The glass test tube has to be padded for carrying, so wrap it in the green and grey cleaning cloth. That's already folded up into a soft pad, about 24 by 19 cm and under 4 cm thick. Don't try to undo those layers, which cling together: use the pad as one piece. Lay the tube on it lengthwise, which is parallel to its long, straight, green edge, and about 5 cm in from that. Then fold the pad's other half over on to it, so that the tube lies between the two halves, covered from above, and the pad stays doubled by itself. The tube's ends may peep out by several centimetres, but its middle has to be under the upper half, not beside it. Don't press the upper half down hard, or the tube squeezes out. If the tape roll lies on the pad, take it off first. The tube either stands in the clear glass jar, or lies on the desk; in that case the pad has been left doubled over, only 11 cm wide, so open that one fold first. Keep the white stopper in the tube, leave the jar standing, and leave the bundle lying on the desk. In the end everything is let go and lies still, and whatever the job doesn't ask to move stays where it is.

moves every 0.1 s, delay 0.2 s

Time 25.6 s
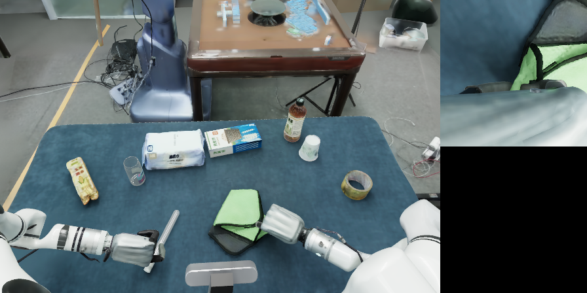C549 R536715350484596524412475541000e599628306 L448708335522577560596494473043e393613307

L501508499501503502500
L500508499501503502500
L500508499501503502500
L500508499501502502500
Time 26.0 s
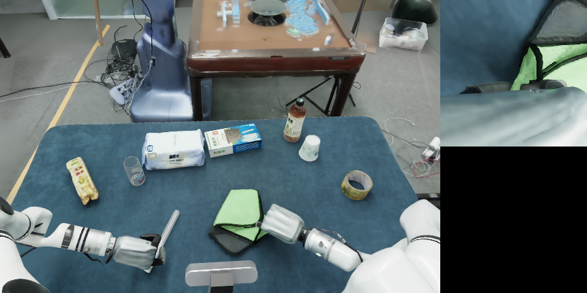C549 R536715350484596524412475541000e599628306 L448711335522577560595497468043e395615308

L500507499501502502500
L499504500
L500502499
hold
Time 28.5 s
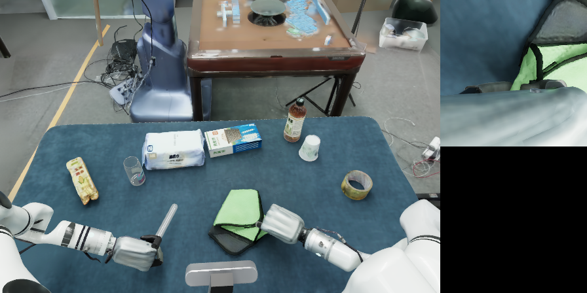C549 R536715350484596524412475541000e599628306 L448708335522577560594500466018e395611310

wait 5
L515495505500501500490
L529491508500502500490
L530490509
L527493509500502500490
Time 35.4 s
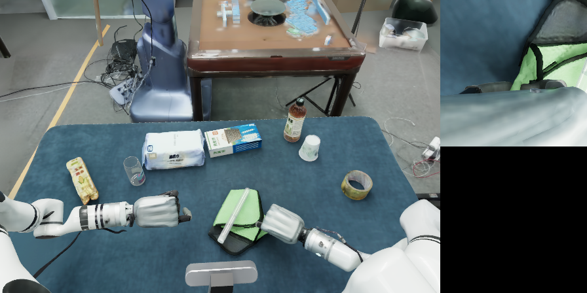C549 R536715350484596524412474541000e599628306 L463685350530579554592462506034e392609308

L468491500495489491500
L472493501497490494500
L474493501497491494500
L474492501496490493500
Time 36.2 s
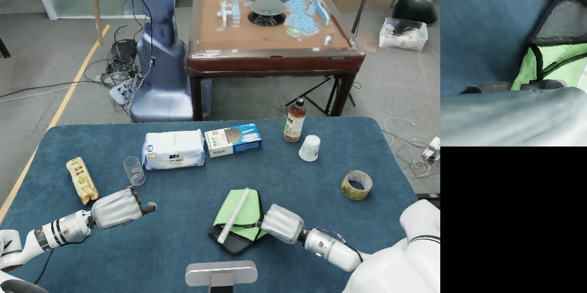C549 R536715350484596524412474541000e599628306 L443681349530580553579449533034e383611296

L487496502499495497500
L489496501499496497500
L491496502499497498500
L493496502500497498500
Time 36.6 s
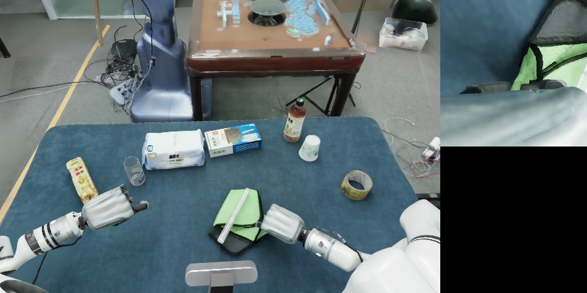C549 R536715350484596524412474541000e599628306 L438680349530580552575446539034e382612293

L492497502500497498500
L492497501499497498500
L494497502500497498500
L496498502
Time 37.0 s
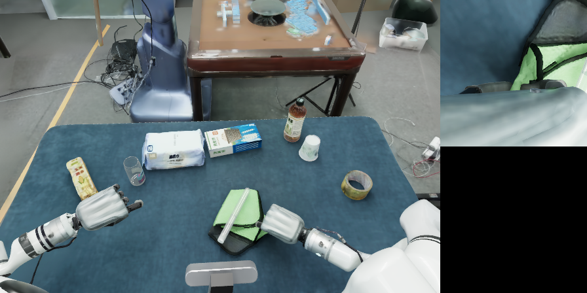C549 R536715350484596524412474541000e599628306 L436679349530580552573445541034e382612292

L499498502
L500498502
L499498502
L499499502
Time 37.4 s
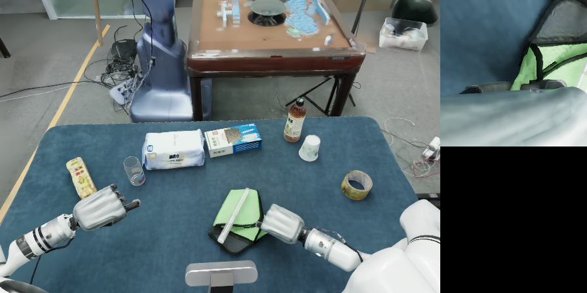C549 R536715350484596524412474541000e599628306 L435679349530579553571444543034e381613291

hold
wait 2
R496492502497499494500
R492484504494499488500
R488479506492500488500
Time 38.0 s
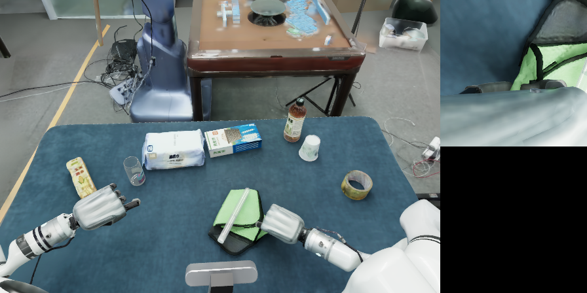C549 R536715350488596523411479541000e599623308 L434678350530579553571444543034e381613291

R487480505492500488500
R486480505492500489500
R484481505492500490500
R483483507493500490500
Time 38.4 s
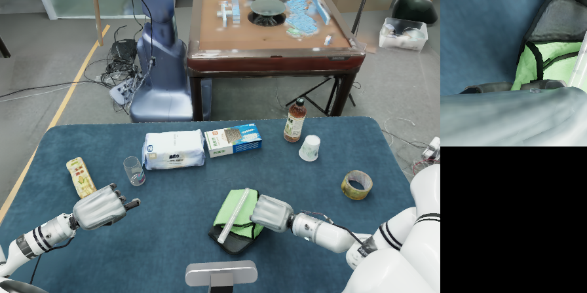C549 R531706353506599514409500542000e597608316 L434678350530579553571444543034e381613291

R481485507494500491500
R480487508495500492500
R479488508495500492500
R479490510495500491500
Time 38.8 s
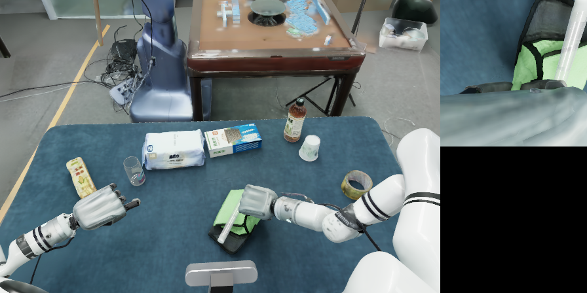C549 R525701356521598506410517541000e585595325 L434678350530579553571444543034e381613291

R479493510495499491500
R480497511495499491500
R480499511495499491500
R480503510496500491500
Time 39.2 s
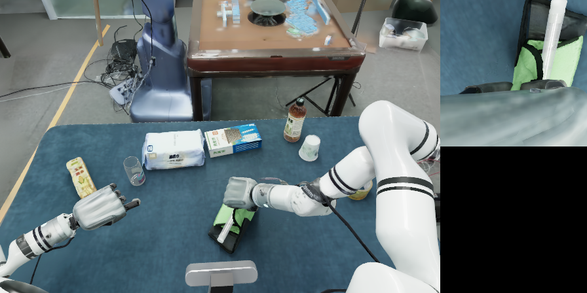C549 R517698360532595500413529540000e569585330 L434678350530579553571444543034e381613291

R480507510496500492500
R489505505497499495500
R492507504498499496500
R493511504497500495500
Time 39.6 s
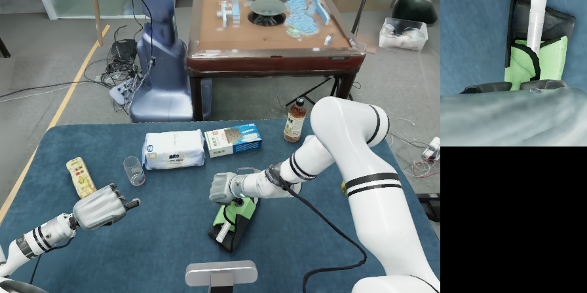C549 R509699364543590495417541537000e549581330 L434678350530579553571444543034e381613291

R491510504497500495500
R496505503499500497500
R497505502500500498500
R498507501499500498500
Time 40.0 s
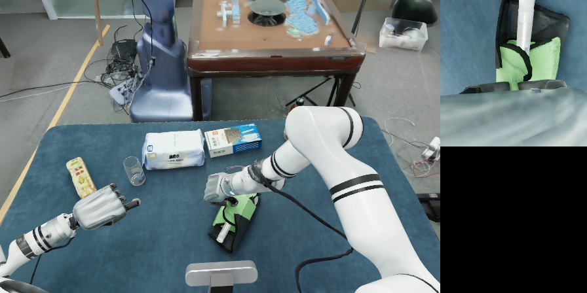C549 R506703365548587492420547536000e541582330 L434678350530579553571444543034e381613291

R497507501499500498500
R498507501499500498500
R498507501499500498500
R498507501499500498500
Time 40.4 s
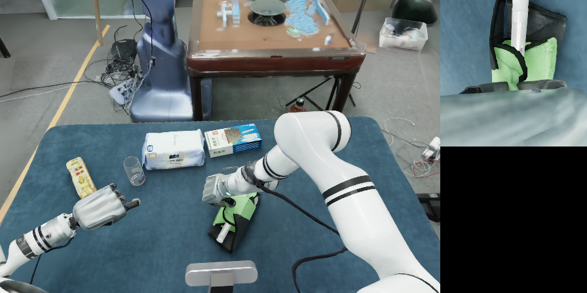C549 R505706365550586491421550535000e537584329 L434678350530579553571444543034e381613291

R499504501
hold
hold
hold
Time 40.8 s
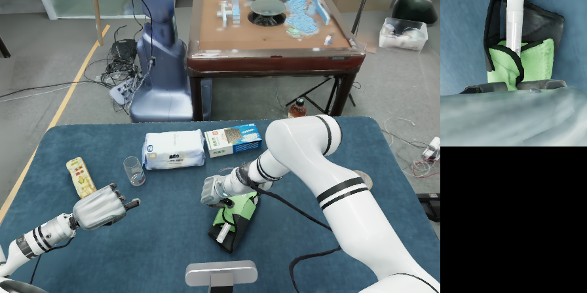C549 R504707366552585491422551535000e534586329 L434678350530579553571444543034e381613291

hold
R500500500500500500528
R500500500500500500528
R500500500500500500516
R500500500500500500505
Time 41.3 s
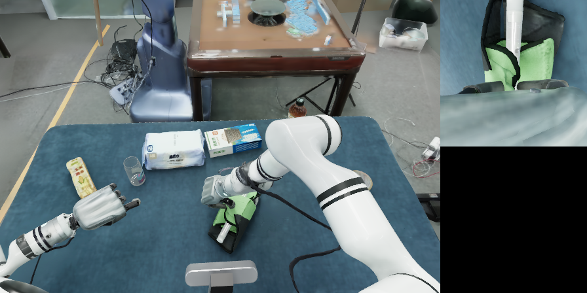C549 R504707366552585491422551535014e534586329 L434678350530579553571444543035e381613291

hold
hold
hold
R490494505
R481488510
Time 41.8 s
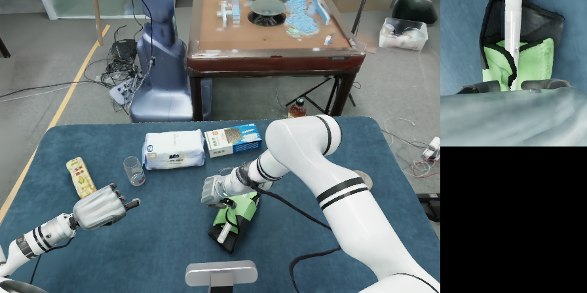C549 R504707366552585491422551535020e534585328 L434678350530579553571444543035e381613291

R490470507501501502500
R505456498501502503500
R516463494504505508500
R519476491506508513500
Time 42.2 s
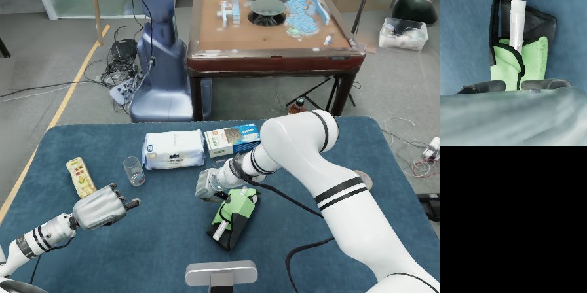C549 R502696367550586490422550537020e536579327 L434678350530579553571444543035e381613291

R524488488505509514500
R521490491506509515500
R521491490506509515500
R522490489506509515500
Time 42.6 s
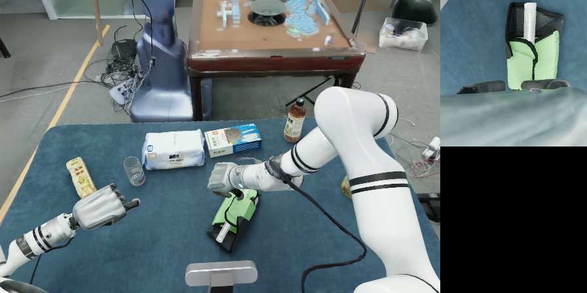C549 R509690364534594492419533548020e553574328 L434678350530579553571444543035e381613291

R523490489506509515500
R524490488506509515500
R524489487506509515500
R525489486506510514500
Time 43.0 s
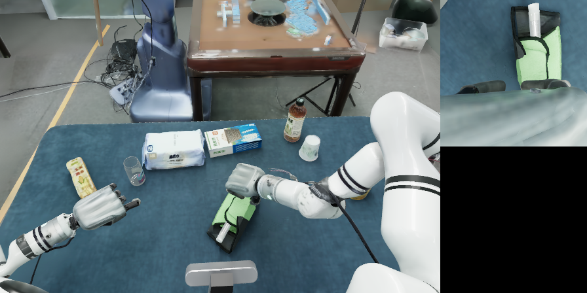C549 R520686359509600497421509561020e578582326 L434678350530579553571444543035e381613291

R527488485506510514500
R528489483506509514500
R526490484506508513500
R522492487504507510500
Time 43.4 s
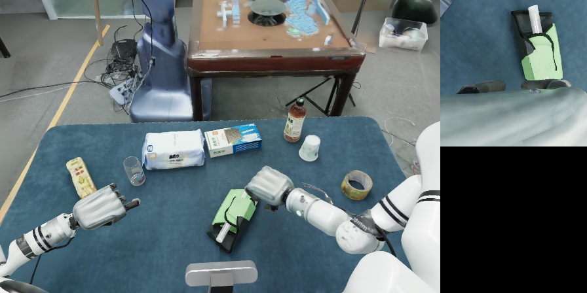C549 R530681353488599506430487571020e596592317 L434678350530579553571444543035e381613291

R518493490503506508500
R512495494503504505500
R510497495503503503500
R508496495502503504500
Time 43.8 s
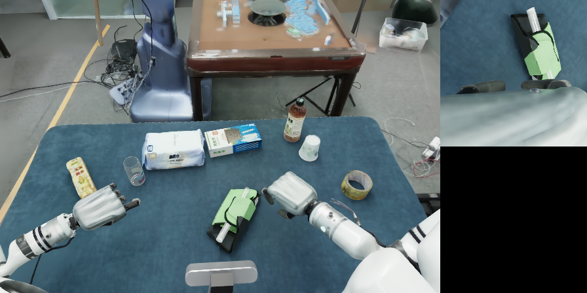C549 R537678349476597512439476575020e606597308 L434678350530579553571444543035e381613291

R509497495501503504500
R508497496502502503500
R508497497502502503500
R507497497501502503500
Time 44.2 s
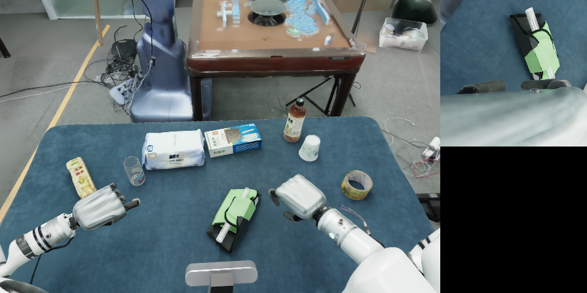C549 R540677347472595514442471576020e609599304 L434678350530579553571444543035e381613291

R507497497502502502500
R506497497502502502500
R503499498
hold
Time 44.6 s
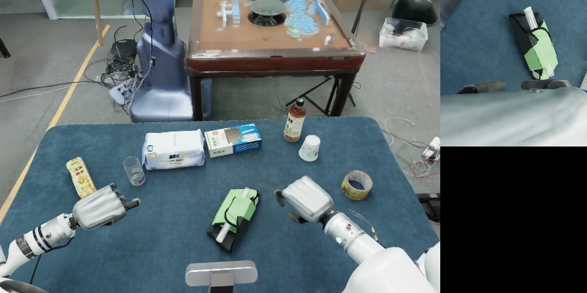C549 R543676346468593517446467577020e610600301 L434678350530579553571444543035e381613291

hold
hold
hold
hold
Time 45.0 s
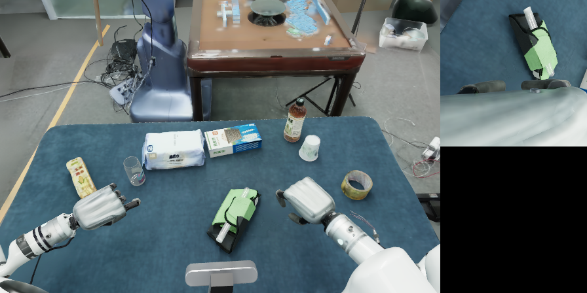C549 R543676346468593517446467578020e611600300 L434678350530579553571444543035e381613291

hold
hold
hold
hold
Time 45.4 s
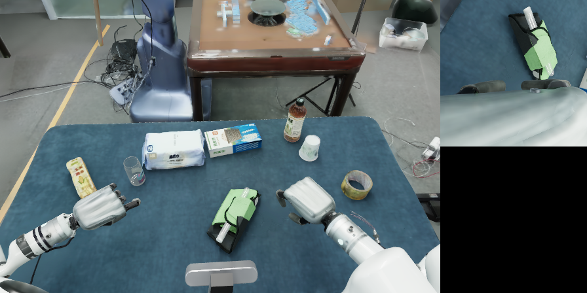C549 R543676346468593517446467578020e611600300 L434678350530579553571444543035e381613291

hold
hold
hold
hold
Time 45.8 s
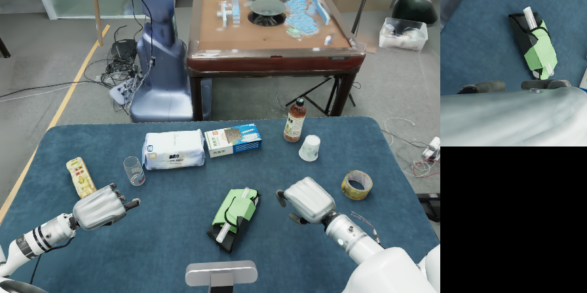C549 R543676346468593517446467578020e611600300 L434678350530579553571444543035e381613291

done
